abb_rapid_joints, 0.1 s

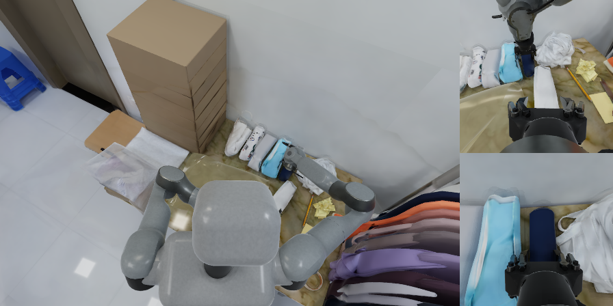R joints 9 36 -70 78 137 -14 48, 593 -378 17, 36 -14 -92, -48 -88 -6, 53. L joints -5 -90 76 -109 -104 14 -77, 317 -246 154, 55 -45 -70, -67 -74 -5, 76. Camera -103 -16 1359, 50 -2 -87, 0 -100 2
T_ROB_R: MoveAbsJ [9.4,36.3,-70.1,77.7,137.3,-13.8,48.2], vmax, fine, tool0;
T_ROB_R: g_MoveTo 53.4;
T_ROB_L: MoveAbsJ [-4.7,-90.2,75.6,-109.0,-104.3,13.9,-77.1], vmax, fine, tool0;
T_ROB_L: g_MoveTo 76.2;

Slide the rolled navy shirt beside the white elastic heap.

T_ROB_R: MoveAbsJ [9.4,36.4,-70.2,77.6,137.2,-13.8,48.1], vmax, fine, tool0;
T_ROB_R: g_MoveTo 12.6;
T_ROB_L: MoveAbsJ [-2.2,-90.9,77.2,-108.1,-102.4,10.9,-78.1], vmax, fine, tool0;
T_ROB_L: g_MoveTo 80.7;
